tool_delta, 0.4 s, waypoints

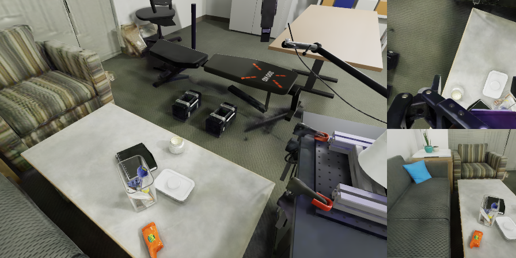R 195 178 582, 13 99 8, -29 12 -95, 87. Camera 777, 0 66 75, 100 0 0

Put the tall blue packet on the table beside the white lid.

R389570588493498470500
